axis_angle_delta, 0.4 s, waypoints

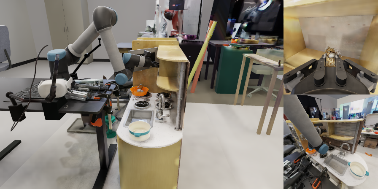R 708 190 298, 90 36 -24, 37 -93 0, 22. Camera 719 -1146 601, -12 92 -37, 99 13 0

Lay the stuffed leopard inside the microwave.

position: 2.4 0.9 -1.6; rotation: -0.16 0.57 0.81 0.6; gripper: 4.3
